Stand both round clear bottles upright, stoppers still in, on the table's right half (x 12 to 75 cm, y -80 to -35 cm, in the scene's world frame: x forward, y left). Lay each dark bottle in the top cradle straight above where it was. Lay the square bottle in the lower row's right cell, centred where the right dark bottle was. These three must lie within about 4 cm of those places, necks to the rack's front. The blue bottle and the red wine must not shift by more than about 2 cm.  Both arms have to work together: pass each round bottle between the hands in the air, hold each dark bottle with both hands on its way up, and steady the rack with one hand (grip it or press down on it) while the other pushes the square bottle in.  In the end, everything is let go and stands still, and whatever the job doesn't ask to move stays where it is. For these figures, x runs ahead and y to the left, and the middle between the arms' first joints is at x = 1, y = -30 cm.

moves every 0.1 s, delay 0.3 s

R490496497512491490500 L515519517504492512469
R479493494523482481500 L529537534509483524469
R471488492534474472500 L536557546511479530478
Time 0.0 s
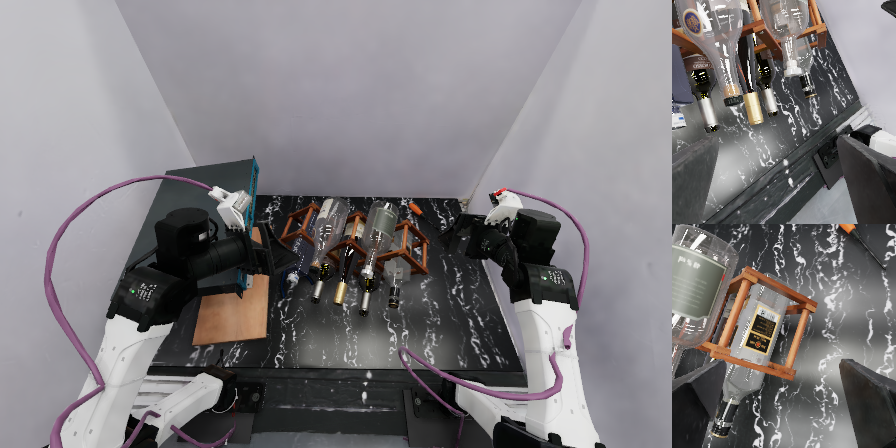C551 R585636353483545587598520508088 L478624331569538562570443457088

R466476493543468467500 L526565558514473531500
R466467498548466465500 L508563565515471525500
R465468500549465464500 L503551558517475519500
R463470499549464463500 L502522542517484510500
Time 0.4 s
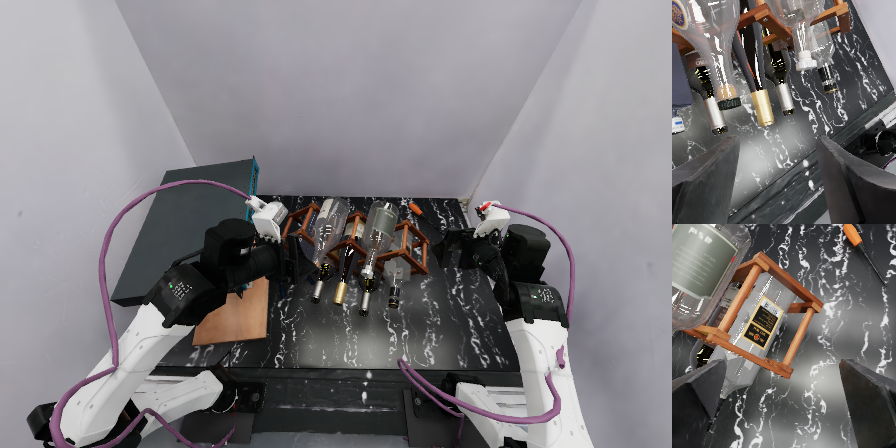C551 R579640349477537590597503524088 L490637333558549565581460457058

R462470497550463463500 L503504531516489504500
R460470493550462462500 L502492520512494501500
R458470489551462463500 L501489513510496500500
R456471485551462463500 L501492508507498500500
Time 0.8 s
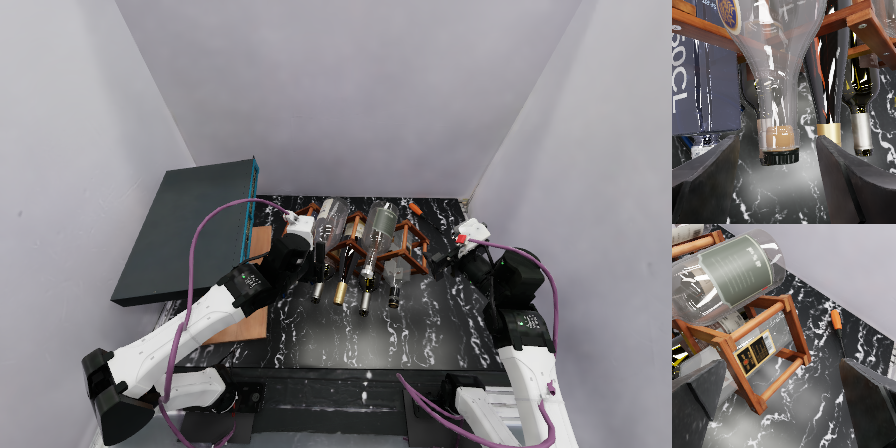C551 R571636348456514589580461546088 L492659347532555578595483473058

R455475484550462463500 L502495506505499501500
R459481484543467468500 L502497504504499501500
R465486485536472473500 L502498503503500501500
R476487488525481482500 L501498503
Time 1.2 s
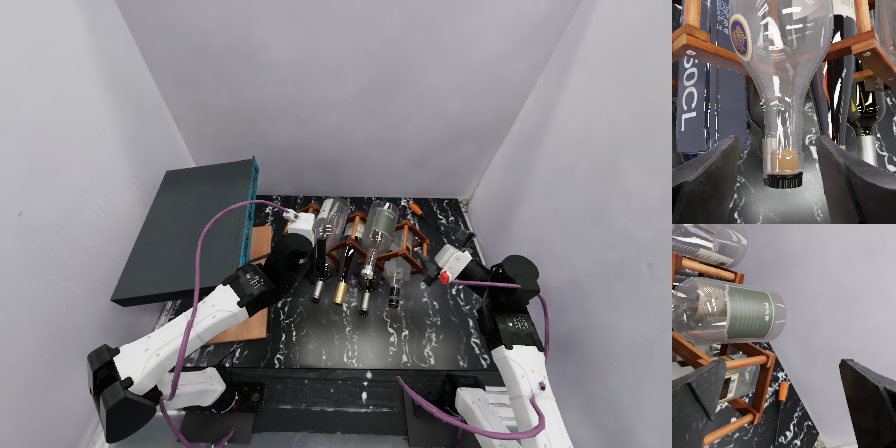C551 R561630347430499572543420541088 L492657350529549582596484476058

R485487490518488489500 L500500503
R491489491511492495500
R493494493505495497500
R495495494503496499500
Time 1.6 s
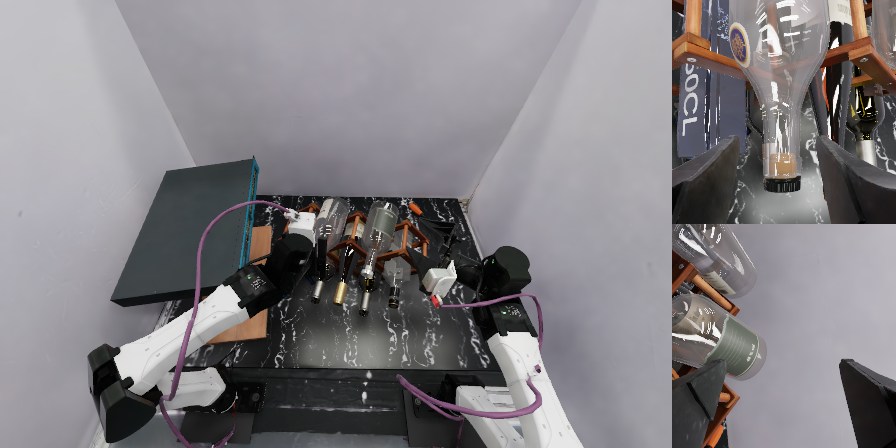C551 R553628345415501553513403522088 L493656351529547583596485475058

R496495495502497499500
R496496496501497499500
R497496497
R498498498
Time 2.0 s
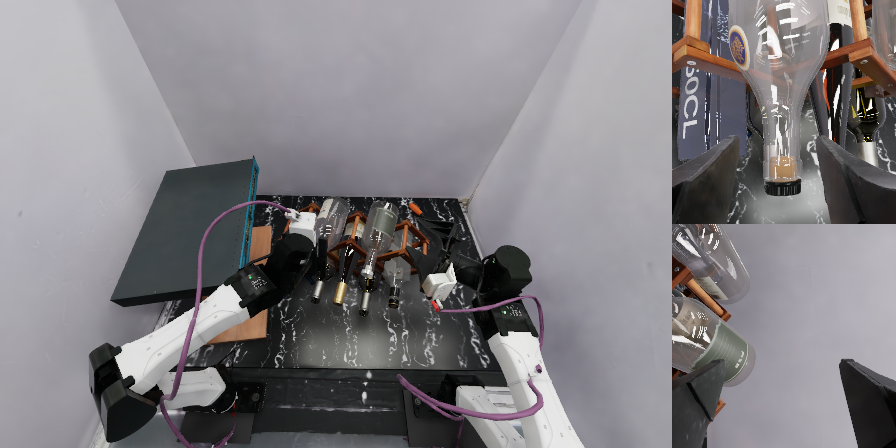C551 R551627344413501550509402517088 L493656351529547584596486475058

hold
R501503501
R501503501
R501502501
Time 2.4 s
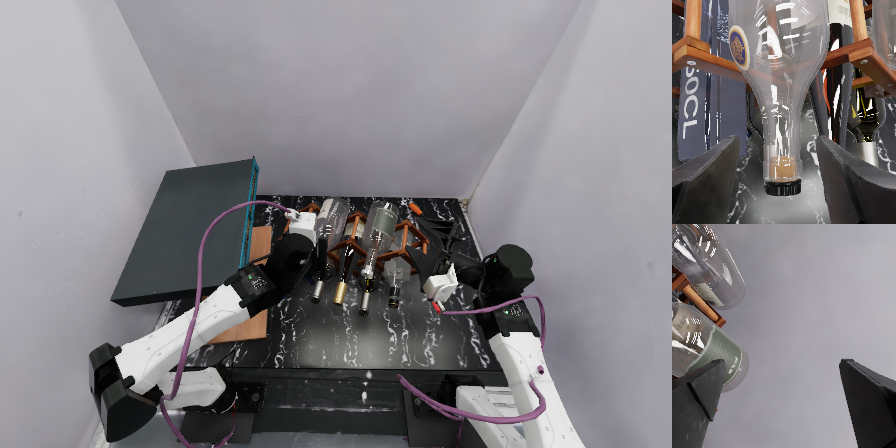C551 R550625343412501548507401515088 L493656351529547584596486475058

R501501502
hold
hold
hold
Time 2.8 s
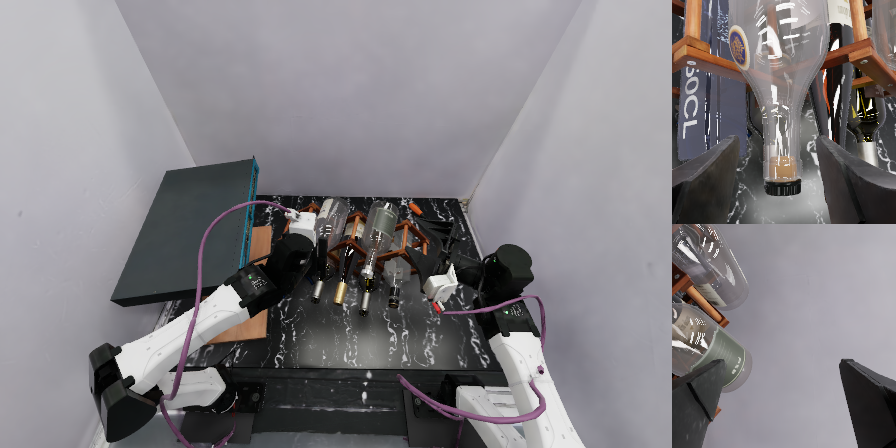C551 R550626343412502548507402516088 L493656351529547584596486475058

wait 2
L505511506
L508522512
L510528516
L511528518
L508514516503500498500
L506502514504500496500
L504494510504500496460
L503493508504500497460
